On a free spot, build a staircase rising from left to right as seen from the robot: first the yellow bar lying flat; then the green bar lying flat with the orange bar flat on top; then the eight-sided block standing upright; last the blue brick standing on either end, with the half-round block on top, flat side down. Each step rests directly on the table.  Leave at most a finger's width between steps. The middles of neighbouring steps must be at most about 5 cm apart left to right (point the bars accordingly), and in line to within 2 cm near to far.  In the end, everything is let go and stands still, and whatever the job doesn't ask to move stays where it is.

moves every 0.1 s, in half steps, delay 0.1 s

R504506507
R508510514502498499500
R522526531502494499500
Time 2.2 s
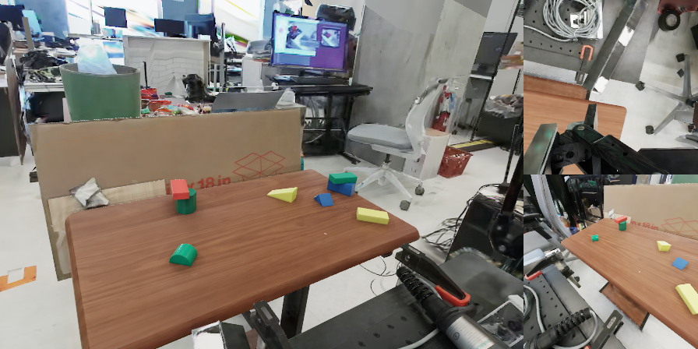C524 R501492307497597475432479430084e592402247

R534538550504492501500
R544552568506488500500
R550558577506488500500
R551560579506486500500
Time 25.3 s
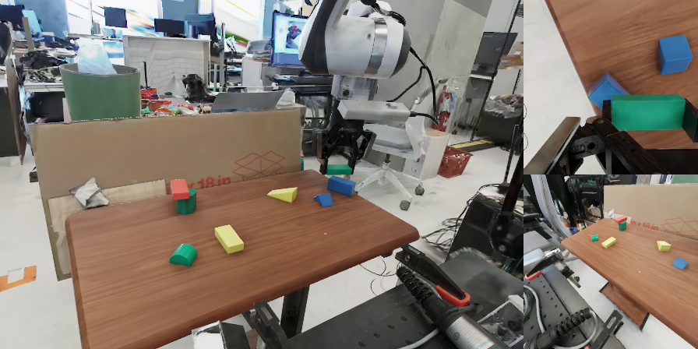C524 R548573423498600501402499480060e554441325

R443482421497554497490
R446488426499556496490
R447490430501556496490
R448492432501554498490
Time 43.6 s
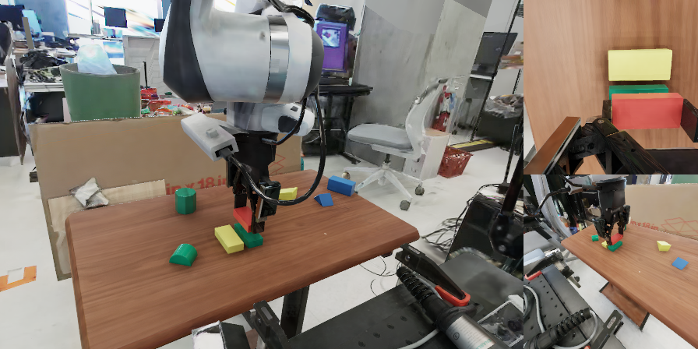C524 R501578373500600500452500588060e528431296

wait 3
R501504498
R503510495
R503512495
R503514495
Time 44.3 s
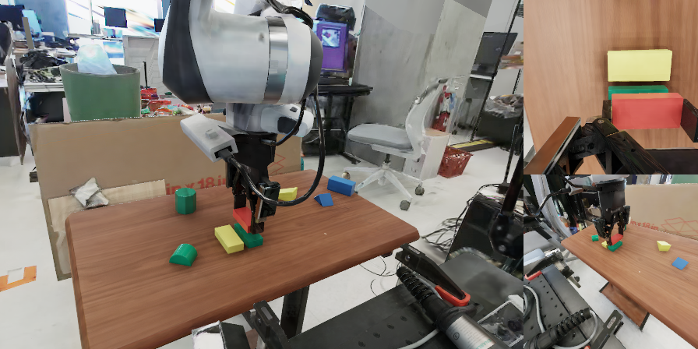C524 R501579373500600500452500588060e527432296

R501512498
R501510498
R500506500
hold
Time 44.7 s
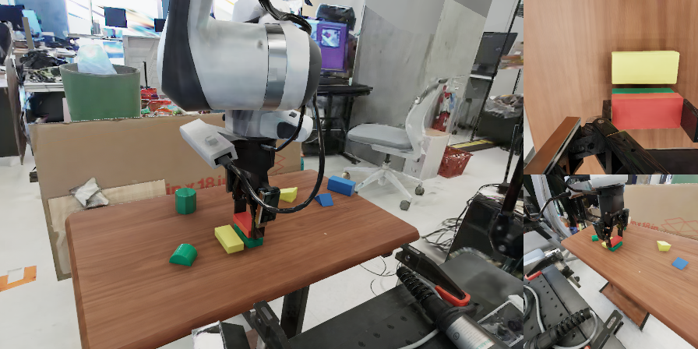C524 R501581372501600500452501587060e527432296

hold
hold
hold
hold
R500500500
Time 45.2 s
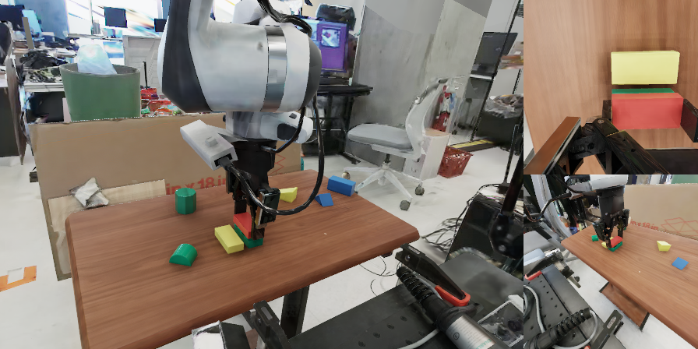C524 R501581373501600500452500588060e527433296

R500502500
R499502498500500500525
R499502498500500500525
R500502500500500500525
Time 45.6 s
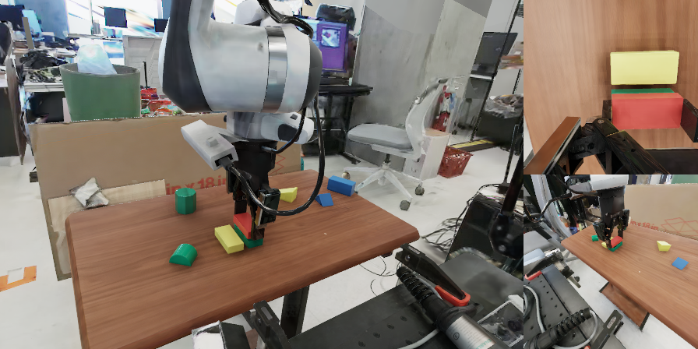C524 R501581373500600500452500588063e527433296

R500502500500500500518
R500492500500500500509
R500482500
R493460504
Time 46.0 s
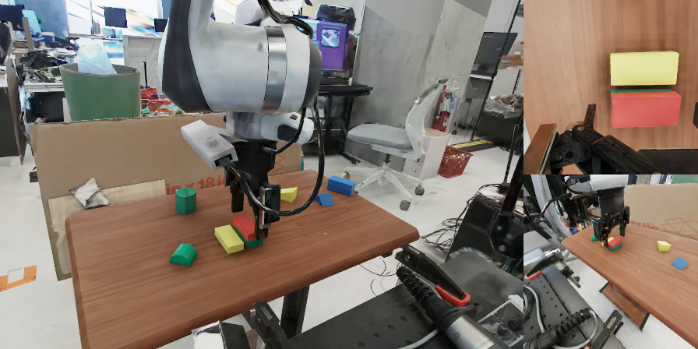C524 R501581373500600500452500588084e527433296

R488438508
R470432519499498498484
R458432525497498497484
R445444531496498495487
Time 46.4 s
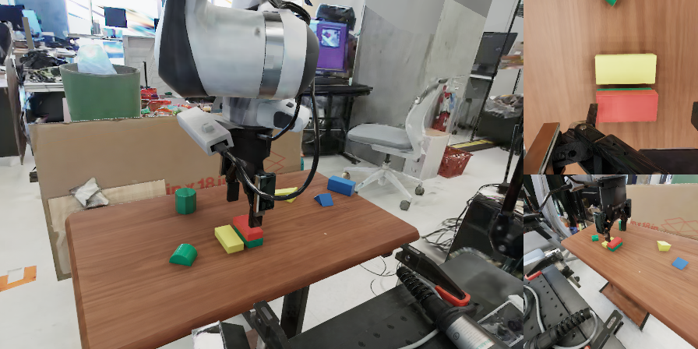C524 R497576376498600502451498587077e528431296

R440456537496500495500
R437470542498500492500
R437482548499500490500
R439494554498500488500
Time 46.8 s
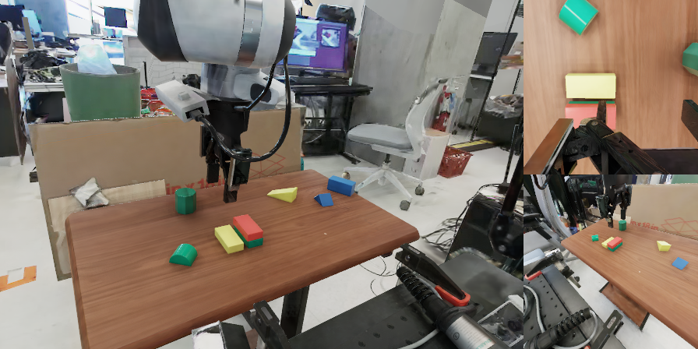C524 R486568381495600501449497586068e527432296

R442502555498500488500
R461506545498502488500
R467510541499502490500
R471510536499502490500
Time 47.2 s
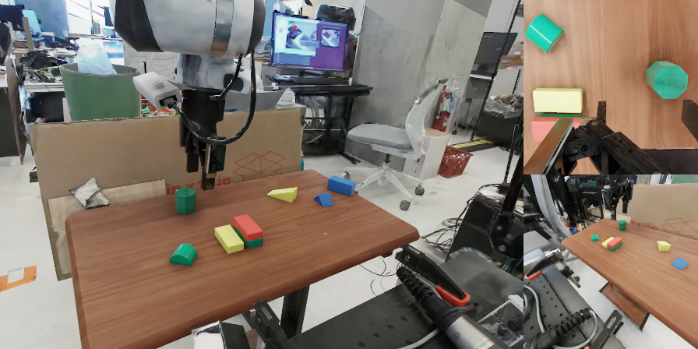C524 R476567388496600501448497585068e524438298

R470508532499502490500
R476506524499502490500
R479510519499502490500
R483512513497502490500
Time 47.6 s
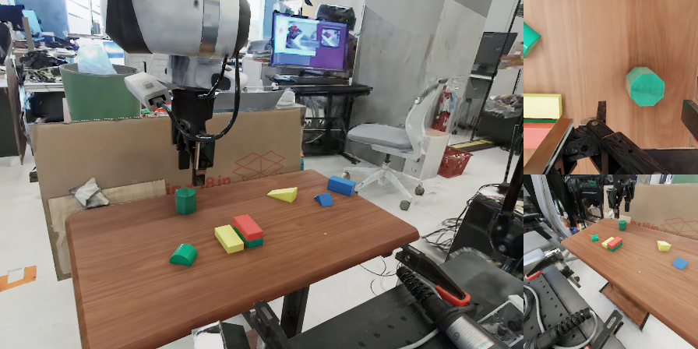C524 R472568392496600501447497585068e522443301

R487512512497502490500
R491512511497502490500
R492510509499504490500
R495512506500504492500
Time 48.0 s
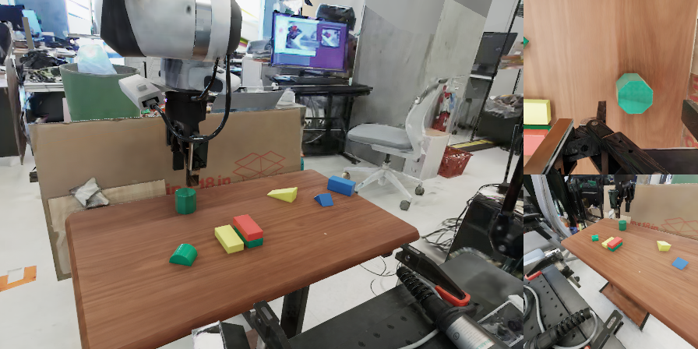C524 R469570395496600501447497585068e521447303

R498516501500504492500
R502512499498504492500
R504508499500504492500
R504504499500504492500
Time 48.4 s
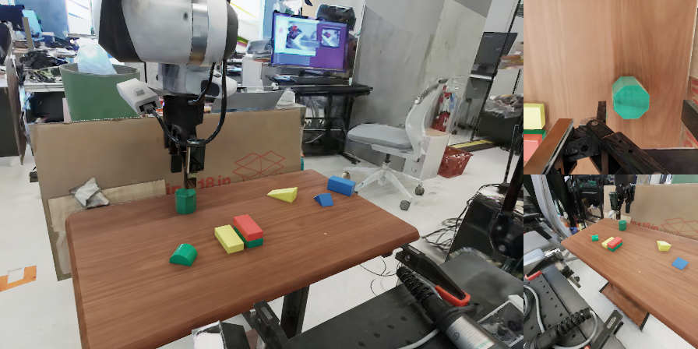C524 R468571395496600501447498585068e520449303

R503500497500504492500
R505500496500504492500
R505500496500504492500
R505500494498502492500
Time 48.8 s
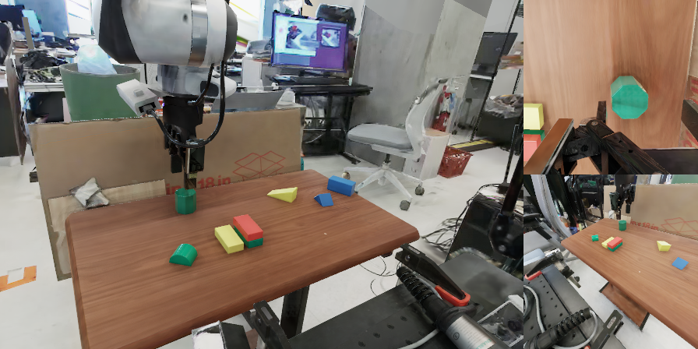C524 R468572396497600501447498585068e520449304

R503500497
hold
hold
hold
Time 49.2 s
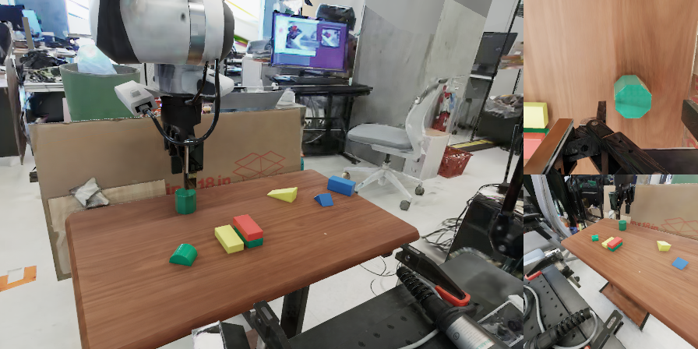C524 R468572395500600500448500585068e520450304

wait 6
R503520497
R506538494
R506552492
R504556493
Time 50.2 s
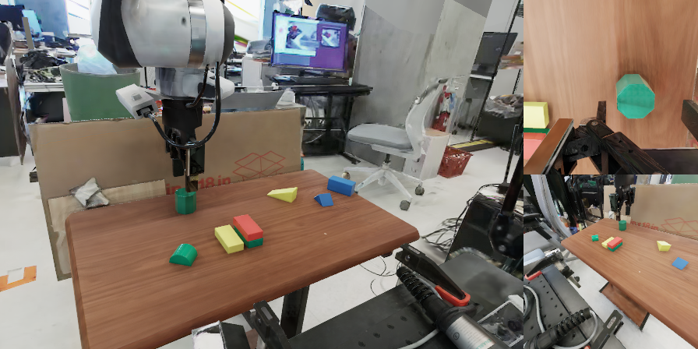C524 R469574395501600499448501585068e519451304

R499546498
R496534501504498505500
R493520504504498505500
R491510505502498508500
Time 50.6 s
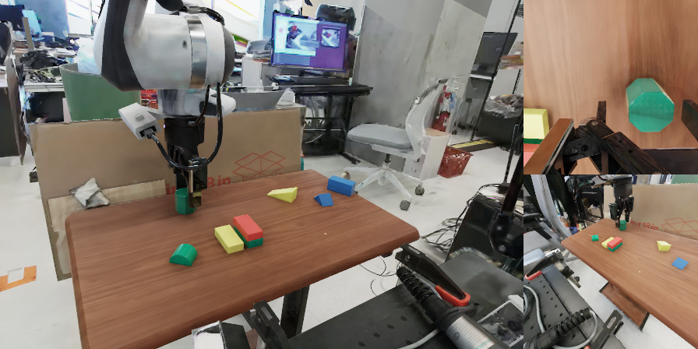C524 R471581393503600499448503585068e518454305

R490504503502498508500
R491502505502498508500
R490502503502498508460
R490502503502498508460
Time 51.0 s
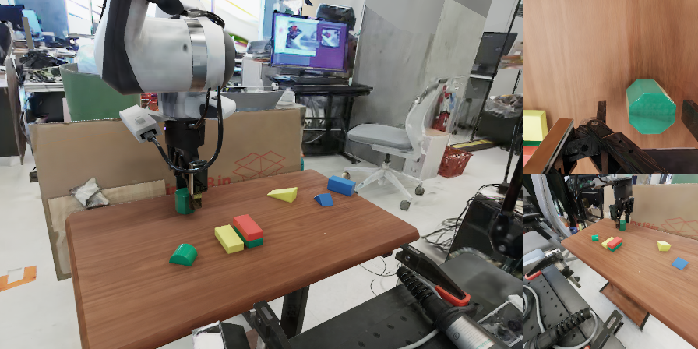C524 R471581394503600499448502585067e518454305

R492502500502498506460
R498502499501500504460
R501502498501500502460
R503502495500500500462
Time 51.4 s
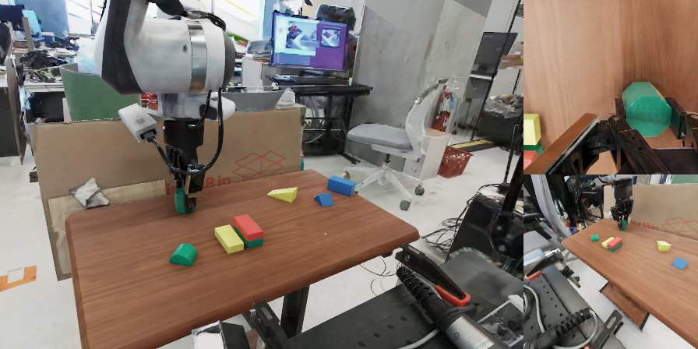C524 R469581394500600500447500585038e519454305

R503494495500500500462
R505484494500500500462
R512460492
R517436488
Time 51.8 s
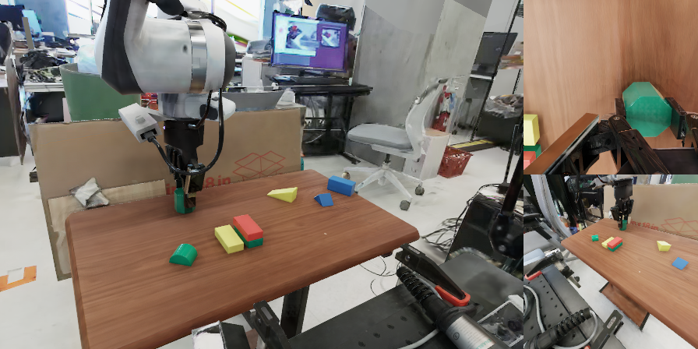C524 R469581394500600501447499585038e519454305

R533416484
R546402478499502498490
R560402471
R569404465
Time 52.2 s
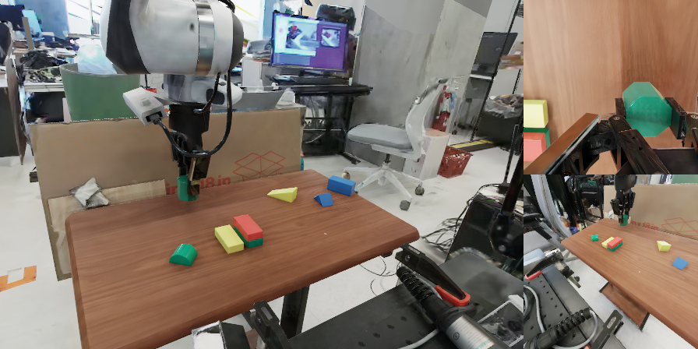C524 R472573395498600501448498585038e521447304

R577412458498502494490
R581416457498502494490
R585422455498502494490
R587426457
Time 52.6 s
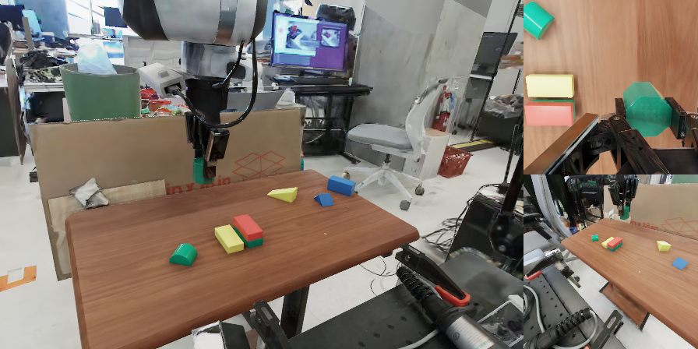C524 R480562392498600500449498586038e526436299

R591432456
R593438455
R595450455501502496490
R597460454
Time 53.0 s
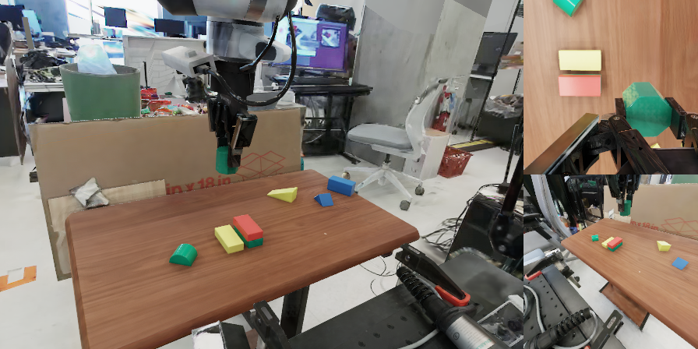C524 R491555387498600500450499586038e532427295

R592486458
R588506459
R570534468
R553550476501502498490
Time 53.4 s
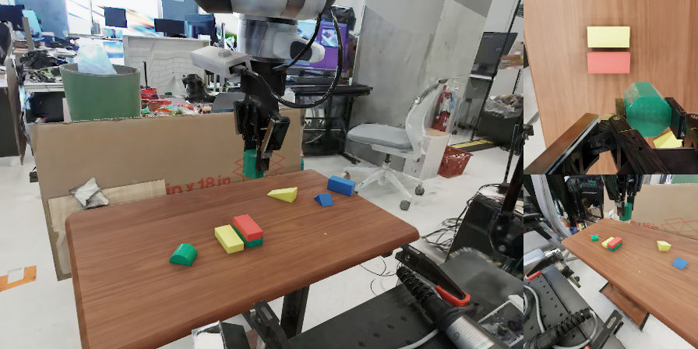C524 R504555382499600500450500587038e537421293

R531538486
R516540497
R506540505
R503542510
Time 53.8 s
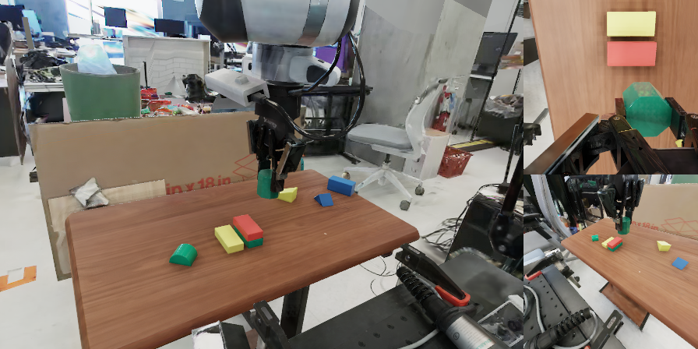C524 R509562378500600500451500587038e537422293

R501536510
R502532512
R498524513
R496520516
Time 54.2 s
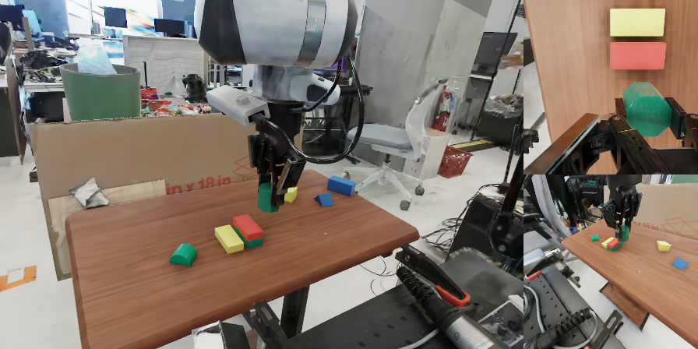C524 R510568378500600500451500587038e535424295

R494516516
R494516516
R493516519
R493516519
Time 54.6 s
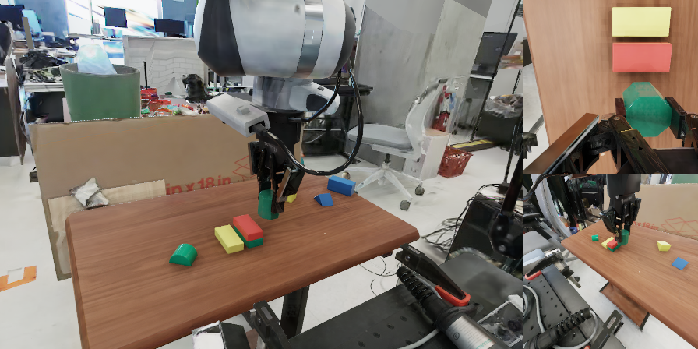C524 R510571377500600500451500587038e534426297

R493510519
R493506519
R493500519
R493498517
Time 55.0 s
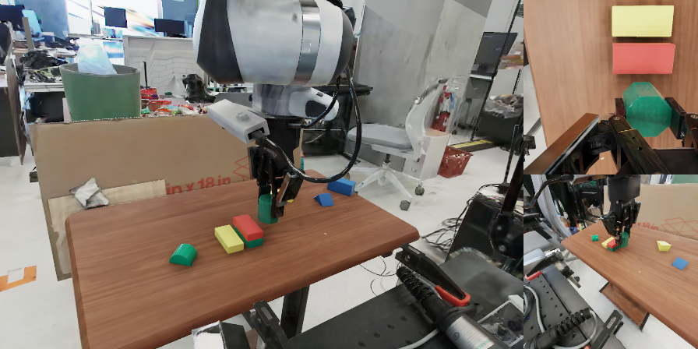C524 R510573377500600500451500587038e533427297

R494498516
R494498516
R496498514
R497500509
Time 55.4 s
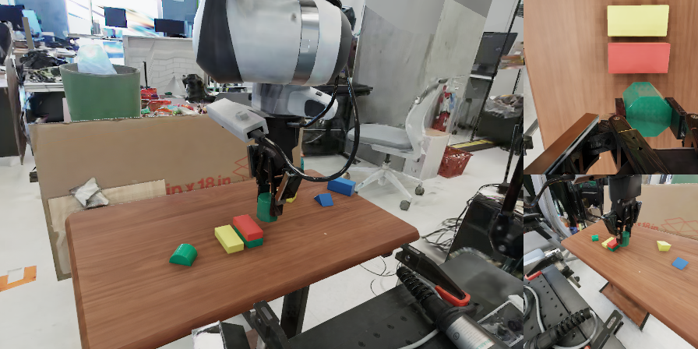C524 R510573379500600500451500587038e533427298

R497500503
hold
hold
R501500496
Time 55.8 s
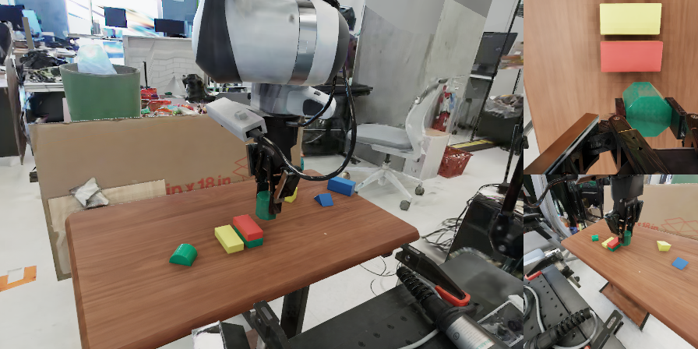C524 R509573380500600501451499587038e533428298

R501498496
hold
hold
hold
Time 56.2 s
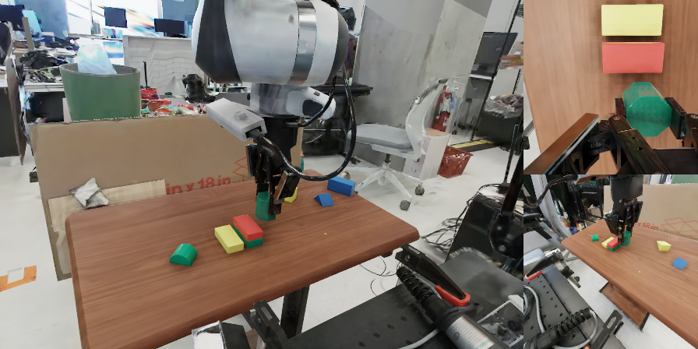C524 R509573380500600500451500587038e533428298

hold
R505510496
R508522493
R510532491
R510538491
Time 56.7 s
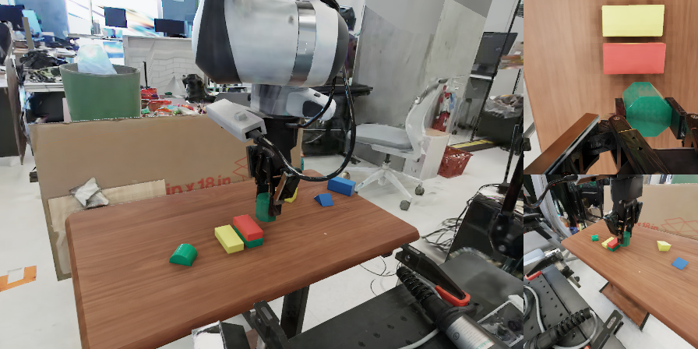C524 R509574379499600500452500588038e533428299

R508536493
R506530498
R505522503506496498490
R503514503506496498490
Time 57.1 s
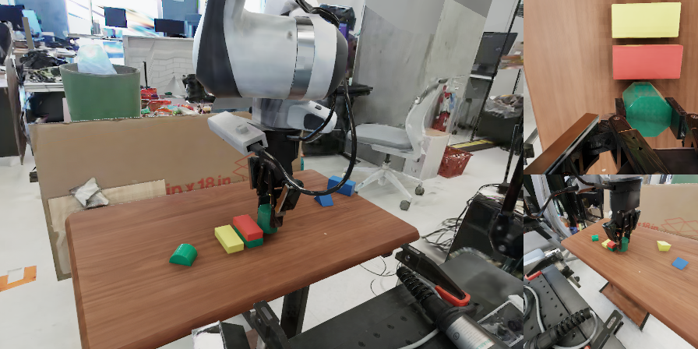C524 R510579377500600498452502588038e532430300

R502510506506498500490
R500506506
R500506506
R502506506
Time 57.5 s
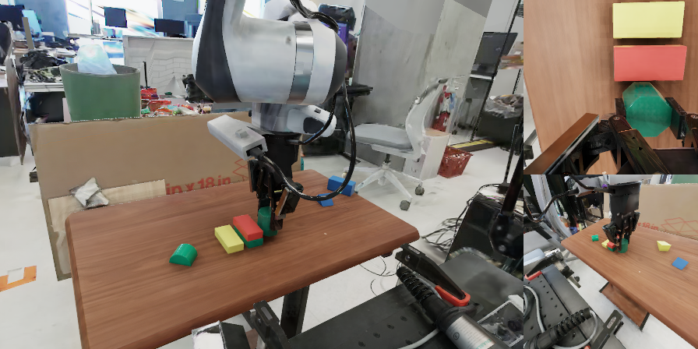C524 R510580377500600498452502588038e531431300

R502506506
R503506503
R504506501
R504504499
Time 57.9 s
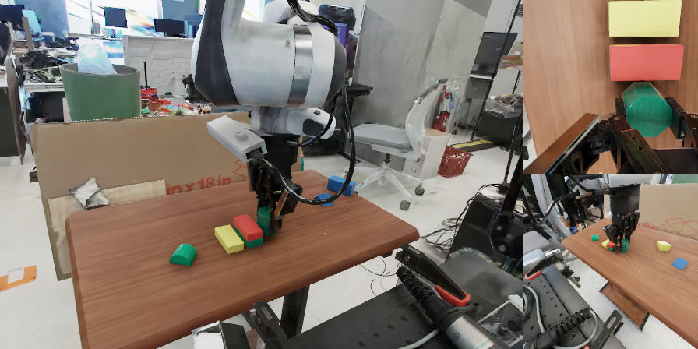C524 R510580378500600500452500588038e531431301

R503502497500498500530
R501500498500500500530
R499498498498500501530
R499498498498500501523
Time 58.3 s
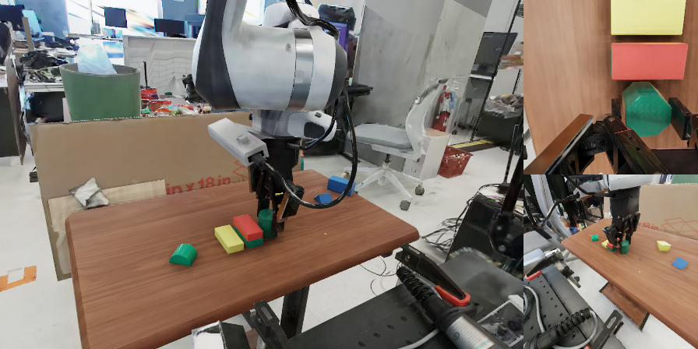C524 R511581378500600501451499587049e531432301

R499488498498500501514
R499478498498500501505
R499452498
R499428498
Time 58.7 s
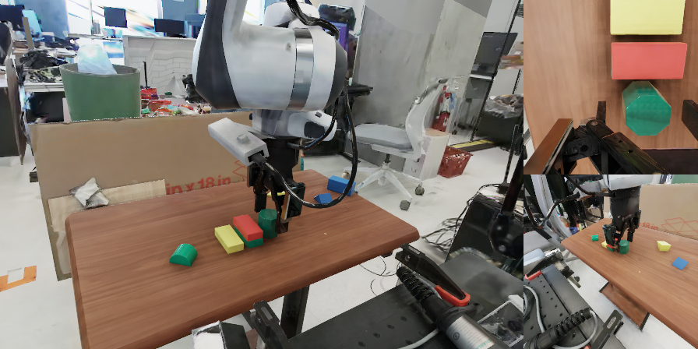C524 R510581378500600501451499587068e531431300

R519420513501512496491
R537422526501522489491
R553440538500534485493
R563458548501542483500
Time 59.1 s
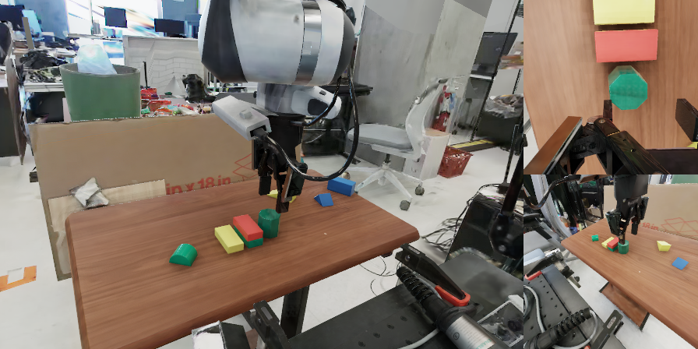C524 R512572383500600503456497590058e533428298

R565472557501546481500
R564482566502548479500
R562488573501548475500
R561494578500548473500
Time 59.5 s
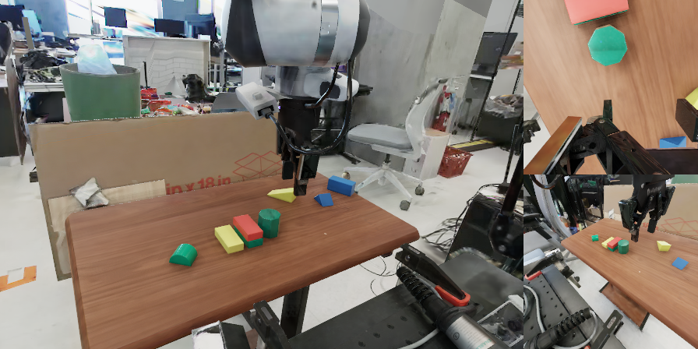C524 R522567390505600503476499597058e534428299

R562498580500546473500
R562500581500546473500
R565502585500548473500
R566500587498548471500
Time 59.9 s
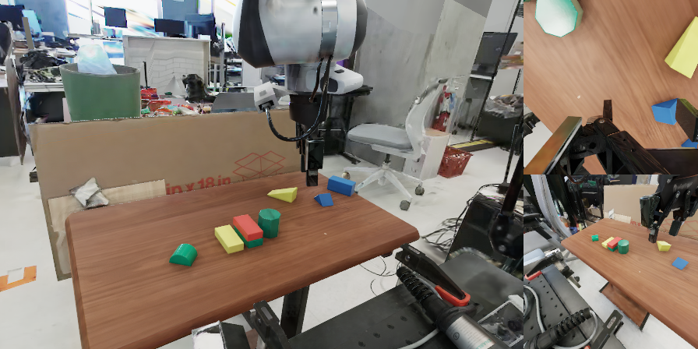C524 R531567400514599500499500600058e531434303

R566500587496548472500
R567500588496548472500
R566502587496548472500
R563504585496546472500
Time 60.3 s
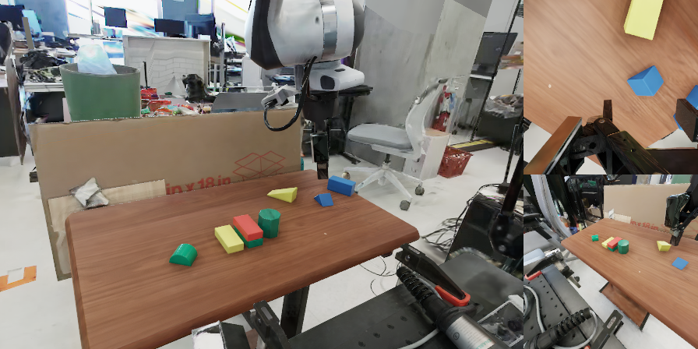C524 R540568410520598494522502597059e530444311

R545502566497532476500
R539504559495528476500
R534504550496526478500
R531502547496526478500
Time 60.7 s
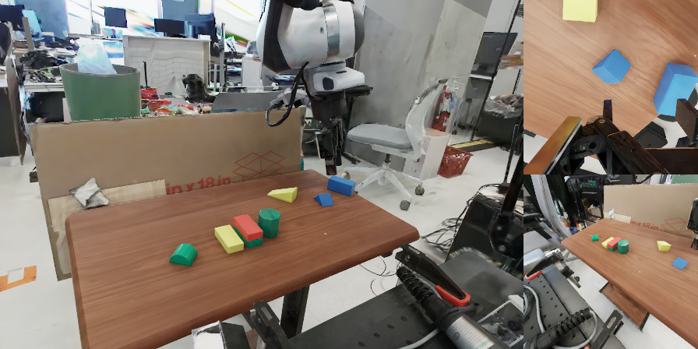C524 R548569419524596487539503592059e533453319

R527498540498520480500
R525500534496518480500
R519500528497514482500
R516498524497514482500
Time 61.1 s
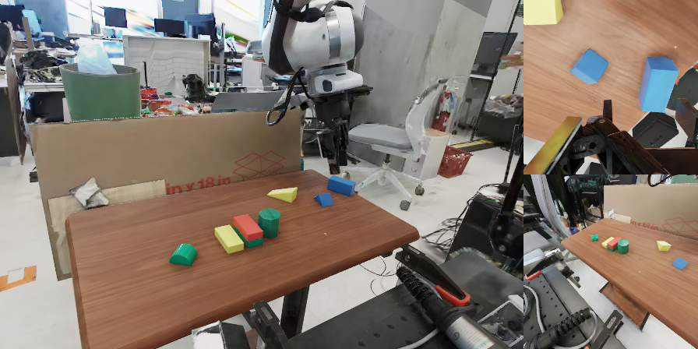C524 R552571424526595483548503588059e536460325

R515498521499512484500
R514498519499512484500
R513502515497510484500
R510504512497508484500
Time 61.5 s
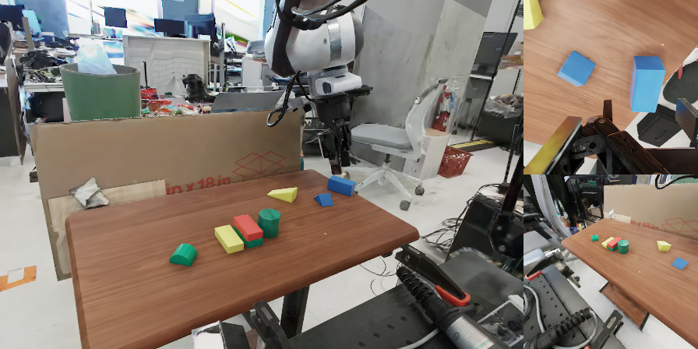C524 R554572426527594481552503585059e538464328

R507502508498506486500
R504498507498504488500
R501494504498504488500
R499490502498504488500
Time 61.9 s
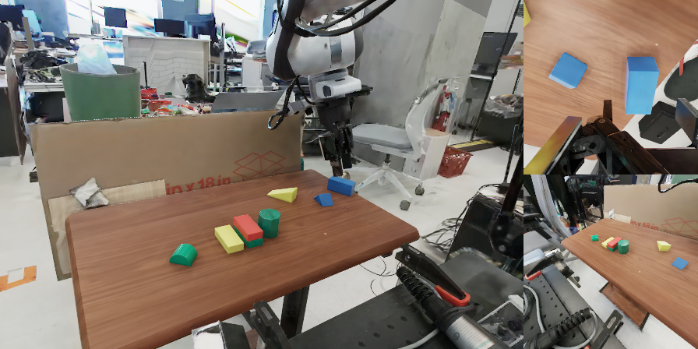C524 R555574427528594480553502585059e540467329

R498490501498504488500
R498490501501504489500
R500492500501502489500
R502496499500500492500
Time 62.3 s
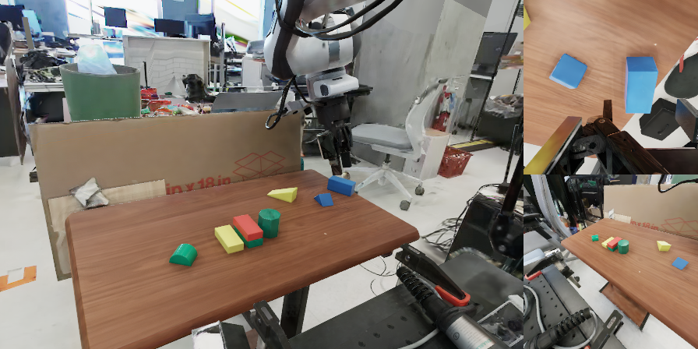C524 R555573428530593479555501584059e540468329

hold
hold
hold
hold
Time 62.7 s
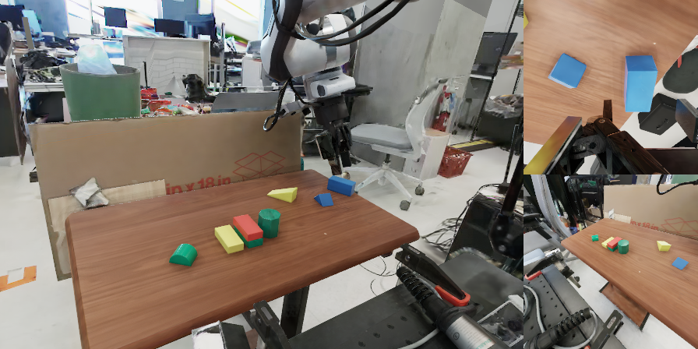C524 R555573428532592479555500584059e540469330

hold
hold
hold
hold
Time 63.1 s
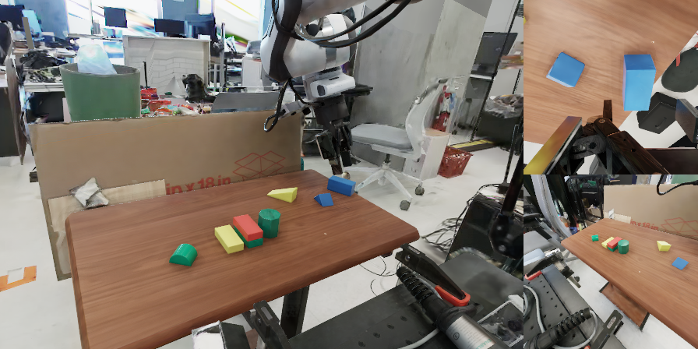C524 R555573428533592479555500584059e539470330

hold
R505518494
R510534493
R514548490
R512558492
R508552498
R501546502504498505500
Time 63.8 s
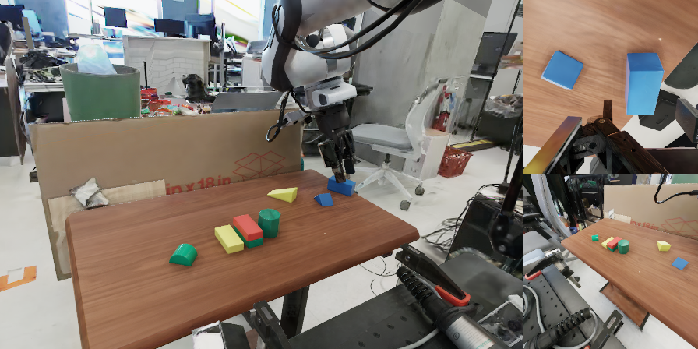C524 R558577426535591477555500584059e539472330

R495532504504498507500
R491524505505500509500
R489516505503500510500
R489514503503500510500
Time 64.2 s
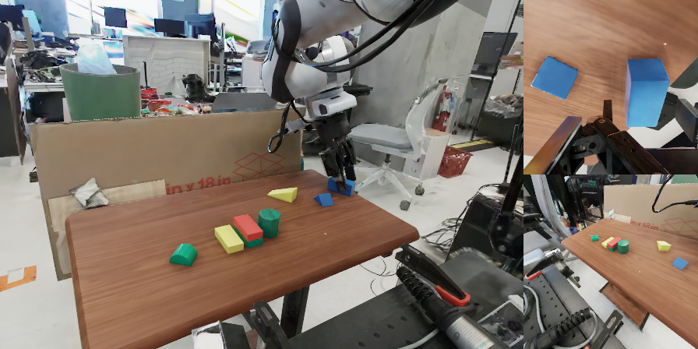C524 R559581425536591478554499584059e539474330

R489512503503500510500
R489512503503500510500
R489512505503500510460
R489514505503500510460
R490512503503500510460
